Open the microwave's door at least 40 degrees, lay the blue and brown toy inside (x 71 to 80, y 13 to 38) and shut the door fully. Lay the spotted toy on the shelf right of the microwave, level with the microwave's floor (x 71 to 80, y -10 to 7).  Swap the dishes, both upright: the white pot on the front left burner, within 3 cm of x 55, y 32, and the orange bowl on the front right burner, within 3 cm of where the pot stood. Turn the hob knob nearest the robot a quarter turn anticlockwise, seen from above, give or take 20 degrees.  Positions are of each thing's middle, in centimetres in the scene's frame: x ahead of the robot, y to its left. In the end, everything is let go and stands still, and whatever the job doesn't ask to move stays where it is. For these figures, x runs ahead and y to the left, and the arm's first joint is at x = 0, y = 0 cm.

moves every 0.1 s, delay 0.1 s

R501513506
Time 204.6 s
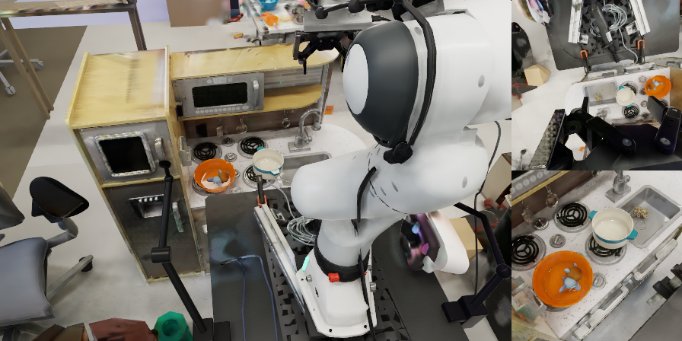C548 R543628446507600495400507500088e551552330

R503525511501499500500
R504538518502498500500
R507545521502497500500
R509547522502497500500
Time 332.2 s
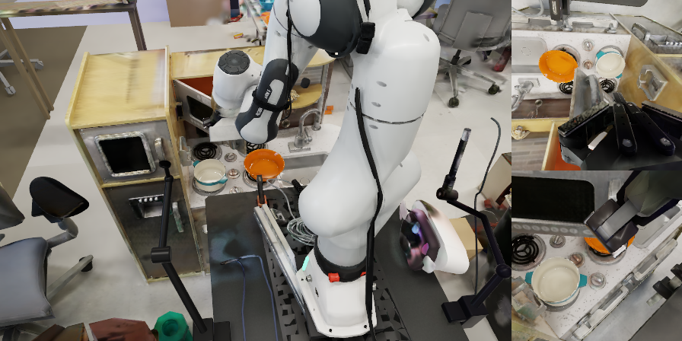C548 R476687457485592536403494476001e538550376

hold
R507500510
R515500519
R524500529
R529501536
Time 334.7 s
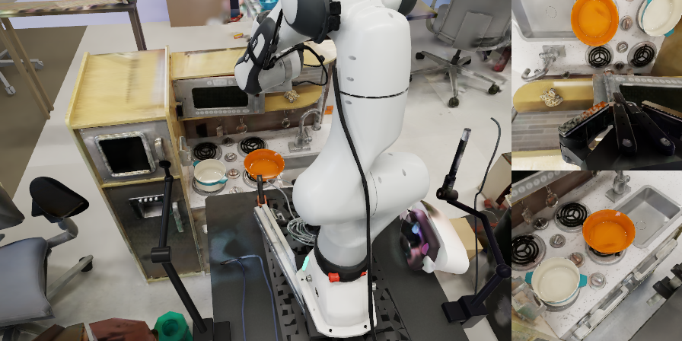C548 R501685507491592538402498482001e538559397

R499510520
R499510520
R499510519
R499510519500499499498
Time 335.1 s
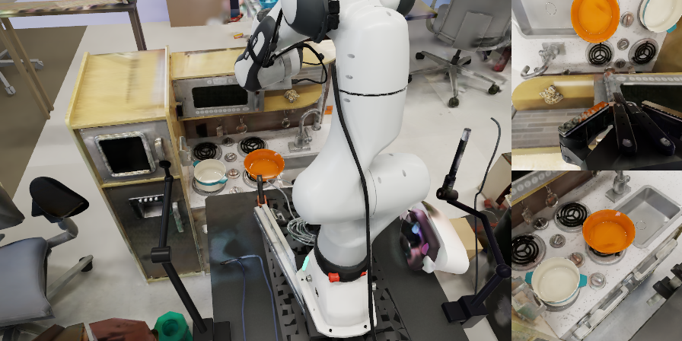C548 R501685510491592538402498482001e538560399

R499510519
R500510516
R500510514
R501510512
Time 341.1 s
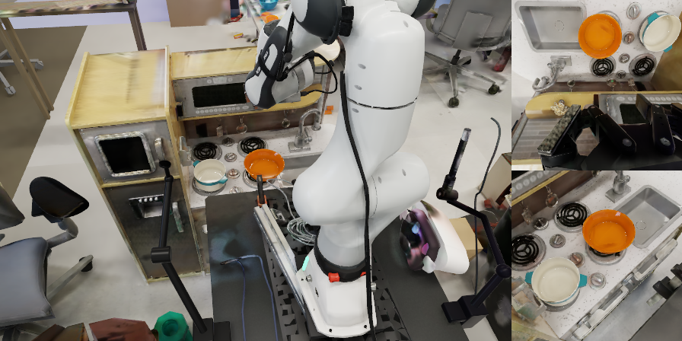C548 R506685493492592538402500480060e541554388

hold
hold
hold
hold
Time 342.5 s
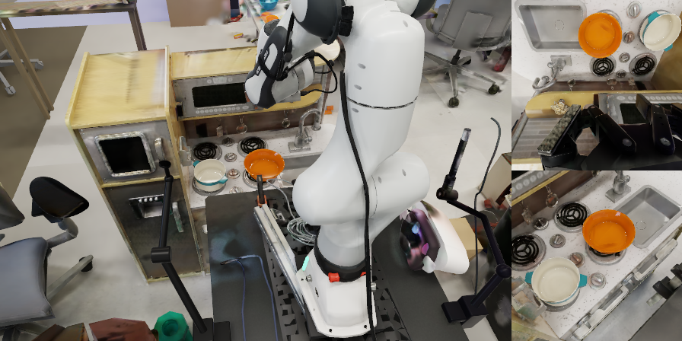C548 R506685494492592538402500480060e541554388

done
